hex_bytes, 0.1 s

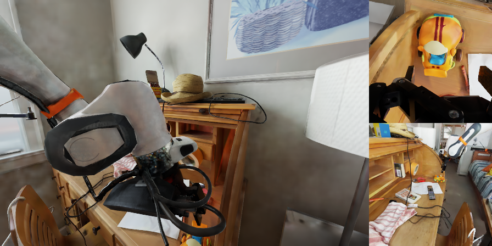R -1 298 250, 31 95 6, -89 26 38, 85. Camera 435, 0 19 98, 100 -1 0

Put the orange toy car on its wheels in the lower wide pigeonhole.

7BC7F78497DA8107FF526
